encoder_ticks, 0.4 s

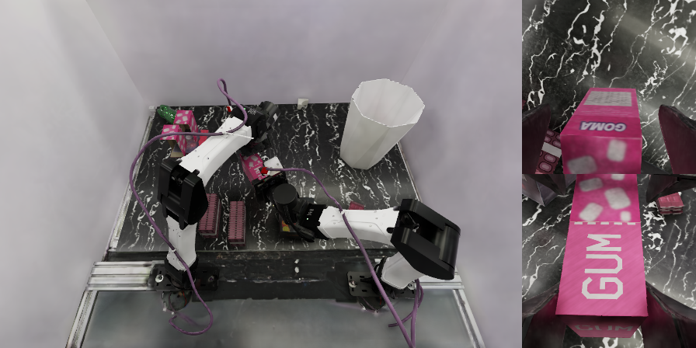R joints 63 96 48 34 32 5, 287 69 166, 85 49 -20, 51 -86 4, 54. L joints -34 115 109 -69 -30 -57, 388 128 166, 45 31 -84, 49 -87 -5, 92. Camera -103 45 850, 51 4 -86, 3 -100 -2
2766,3138,2599,2432,2415,2108,54,1661,3351,3286,1260,1706,1400,92

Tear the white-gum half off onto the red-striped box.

2766,3129,2599,2451,2415,2112,13,1646,3310,3237,1285,1684,1379,93
